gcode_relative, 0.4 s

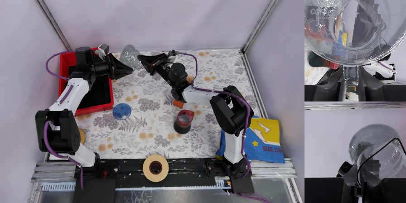R 438 82 298, 72 66 20, 10 20 -98, 6. L 388 136 275, 41 -88 -24, 2 -25 97, 15. Camera -110 27 892, 48 1 -88, -1 -100 -2

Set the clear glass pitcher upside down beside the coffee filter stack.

T1 G91 G1 X0.3 Y-0.8 Z0.2 A0.2 B-0.3 C0.0 S36.4
T2 G91 G1 X0.4 Y-0.2 Z0.0 A0.0 B0.0 C0.0 S0.0
